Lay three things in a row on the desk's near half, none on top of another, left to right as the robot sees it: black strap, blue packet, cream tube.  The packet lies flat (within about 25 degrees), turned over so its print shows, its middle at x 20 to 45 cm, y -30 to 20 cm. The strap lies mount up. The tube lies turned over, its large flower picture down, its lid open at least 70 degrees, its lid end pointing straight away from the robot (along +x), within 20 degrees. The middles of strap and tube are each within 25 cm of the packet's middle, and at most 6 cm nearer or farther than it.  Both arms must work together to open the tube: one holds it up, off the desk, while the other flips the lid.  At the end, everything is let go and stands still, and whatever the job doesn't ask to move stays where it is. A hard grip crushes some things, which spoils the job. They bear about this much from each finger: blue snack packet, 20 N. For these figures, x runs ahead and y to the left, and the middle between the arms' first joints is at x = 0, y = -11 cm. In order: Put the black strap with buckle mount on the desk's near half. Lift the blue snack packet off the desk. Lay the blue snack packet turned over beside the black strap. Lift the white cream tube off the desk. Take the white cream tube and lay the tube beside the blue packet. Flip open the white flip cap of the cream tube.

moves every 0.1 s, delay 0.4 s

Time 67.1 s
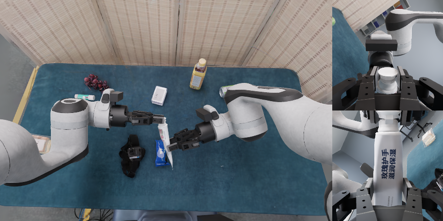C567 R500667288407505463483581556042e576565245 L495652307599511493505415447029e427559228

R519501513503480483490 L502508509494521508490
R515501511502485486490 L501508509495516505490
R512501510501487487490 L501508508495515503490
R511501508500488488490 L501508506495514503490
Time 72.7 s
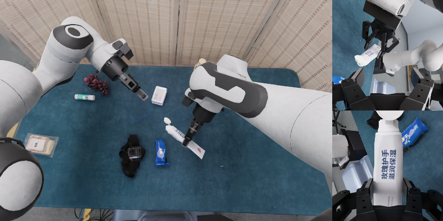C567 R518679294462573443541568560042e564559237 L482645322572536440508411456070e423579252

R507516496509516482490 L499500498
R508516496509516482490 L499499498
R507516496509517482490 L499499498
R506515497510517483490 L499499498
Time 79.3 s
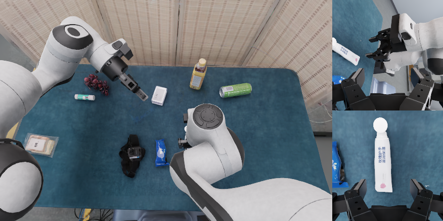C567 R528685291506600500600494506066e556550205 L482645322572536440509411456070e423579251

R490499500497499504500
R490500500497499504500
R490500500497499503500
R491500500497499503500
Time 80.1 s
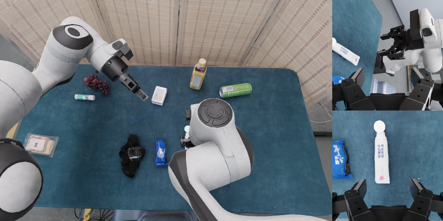C567 R528674290505600501600494507066e557550193 L482645322572536440509411456070e423579252

hold
hold
hold
hold
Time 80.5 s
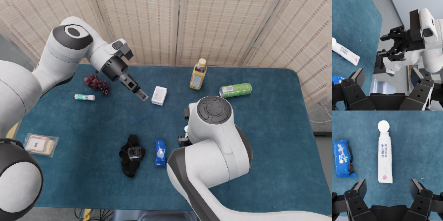C567 R526673290504600500600496508066e557550194 L482645322572536440509411456070e423579252

hold
hold
hold
hold
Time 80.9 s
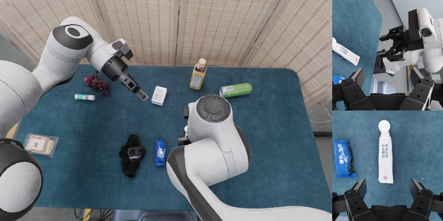C567 R526674290504600499600496508066e557550195 L482645322572536440509411456070e423579252

hold
hold
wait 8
R501501499
R501501498
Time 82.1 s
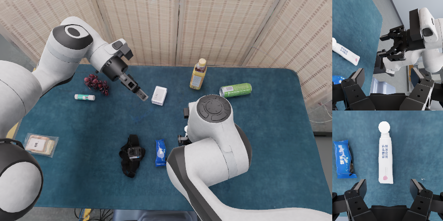C567 R526673291504600500600496507066e557550195 L482645322572536440509411456070e423579252

done
